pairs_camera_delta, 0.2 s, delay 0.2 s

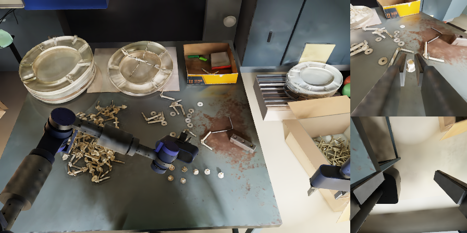R 549 288 1015, -1 63 78, 99 10 -8, 90. L 54 100 1220, 36 -23 91, 90 34 -27, 13. Camera 1086, 0 -63 -77

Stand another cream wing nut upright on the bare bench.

R: position x=+0 y=+0 z=+0 rotation rx=+0.0 ry=+0.1 rz=+0.0 | L: position x=+20 y=+97 z=-65 rotation rx=-0.9 ry=-2.5 rz=-2.9 grip=-4
